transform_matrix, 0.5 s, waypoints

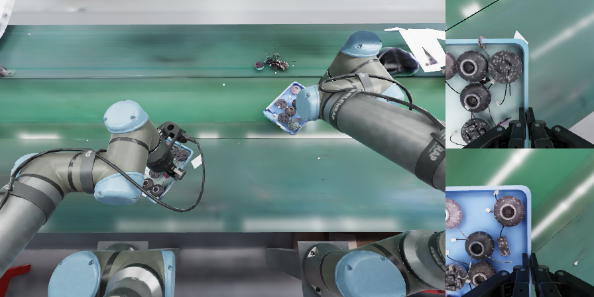R 495 -319 97, 0 0 -100, -69 -73 0, 6. L 273 153 98, -9 -15 -99, -51 -84 17, 6. Camera 76 1 759, 40 0 -91, 0 -100 0
right matrix: 0.726 -0.688 -0.004 0.495 -0.688 -0.726 -0.002 -0.319 -0.002 0.004 -1.000 0.097; gripper: 0.006
left matrix: 0.854 -0.513 -0.085 0.273 -0.520 -0.841 -0.147 0.153 0.004 0.170 -0.985 0.098; gripper: 0.006

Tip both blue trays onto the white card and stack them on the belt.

right matrix: 0.882 -0.472 -0.002 0.458 -0.472 -0.882 -0.001 -0.292 -0.002 0.002 -1.000 0.099; gripper: 0.000
left matrix: 0.881 -0.458 -0.116 0.266 -0.473 -0.855 -0.213 -0.006 -0.001 0.242 -0.970 0.102; gripper: 0.000
